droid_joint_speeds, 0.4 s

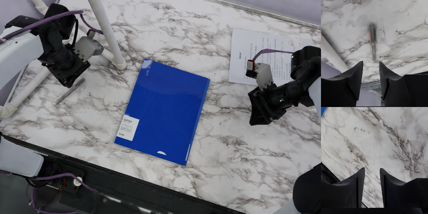R joints 2 120 98 -76 -22 -51, 342 -249 76, -16 38 -91, 75 -55 -36, 32. L joints 4 101 71 -59 -1 33, 288 346 70, 3 2 -100, -50 -87 -3, 32. Camera 129 -11 748, 23 7 -97, 29 -96 0

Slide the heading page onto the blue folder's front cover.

[-0.01, 0.27, 0.43, -0.11, 0.20, -0.38, 0.66, 0.01, 0.01, 0.00, -0.01, 0.01, 0.01, 0.66]
